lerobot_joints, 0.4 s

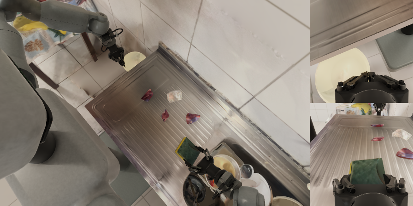R joints 23 6 -93 90 47 28 -60, 322 -266 26, -3 81 -59, 100 7 3, 78. L joints 149 22 -81 -88 -16 -16 42, 406 323 -47, 4 -44 -90, -93 30 -19, 4. Camera 160 -210 949, 21 24 -95, 74 -67 0
{"right_j1.pos": 23.0, "right_j2.pos": 6.4, "right_j3.pos": -92.8, "right_j4.pos": 90.3, "right_j5.pos": 46.6, "right_j6.pos": 28.2, "right_j7.pos": -60.5, "right_grip.pos": 87, "left_j1.pos": 149.3, "left_j2.pos": 21.7, "left_j3.pos": -80.9, "left_j4.pos": -88.2, "left_j5.pos": -15.6, "left_j6.pos": -16.2, "left_j7.pos": 42.2, "left_grip.pos": 4}

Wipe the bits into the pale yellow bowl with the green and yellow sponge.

{"right_j1.pos": 24.8, "right_j2.pos": 8.5, "right_j3.pos": -93.6, "right_j4.pos": 91.4, "right_j5.pos": 47.8, "right_j6.pos": 24.4, "right_j7.pos": -58.2, "right_grip.pos": 67, "left_j1.pos": 149.3, "left_j2.pos": 21.7, "left_j3.pos": -80.9, "left_j4.pos": -88.2, "left_j5.pos": -15.6, "left_j6.pos": -16.2, "left_j7.pos": 42.2, "left_grip.pos": 0}
